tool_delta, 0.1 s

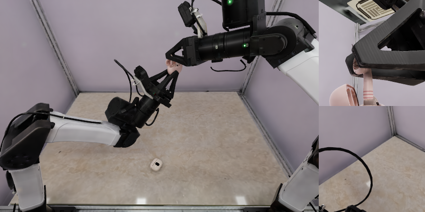R 31 190 427, -83 34 45, 54 26 80, 13. L 33 248 425, 62 -65 44, 56 -3 -83, 20. Camera 674, -1 67 75, 100 2 0

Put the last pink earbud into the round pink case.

R500500498500500500487 L500500500500500500480
